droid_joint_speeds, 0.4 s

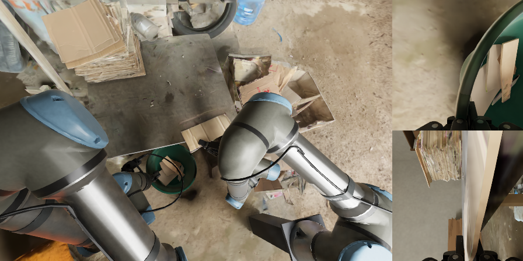R joints -48 -169 -124 114 107 90, 425 -1 442, 54 84 0, 0 0 -100, 12. L joints -68 -147 -148 22 76 -2, 335 228 230, 8 -24 -97, 40 -88 25, 3. Camera 258 120 1139, 30 -15 -94, -19 -98 9

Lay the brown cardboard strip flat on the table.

[0.08, -0.03, -0.05, 0.09, -0.15, 0.00, 0.74, 0.07, -0.10, 0.06, 0.04, 0.01, 0.10, 1.00]
